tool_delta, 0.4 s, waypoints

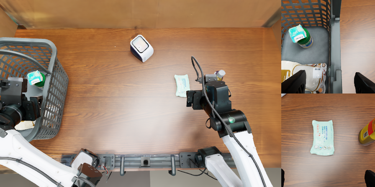R 247 695 242, -1 78 63, 100 0 2, 92. L -365 568 180, -4 73 69, 100 7 -1, 54. Camera 896, 0 95 33, 100 0 0

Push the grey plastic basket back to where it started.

R500500500500500500501 L491502510489503499501
